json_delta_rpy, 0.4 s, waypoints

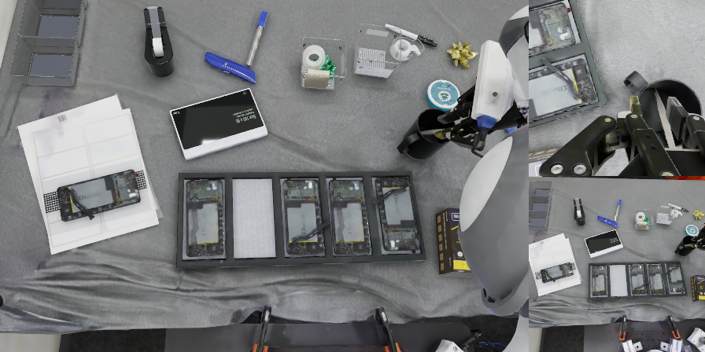R 540 -220 158, 16 39 -91, 95 -30 3, 31. Camera 154 182 899, 35 -7 -93, -1 -100 7

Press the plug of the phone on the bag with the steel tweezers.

{"arm": {"position": {"x": 10.8, "y": -73.6, "z": -8.1}, "rotation": {"roll": 2.5, "pitch": 1.6, "yaw": -3.3}, "grip": 0.37}}
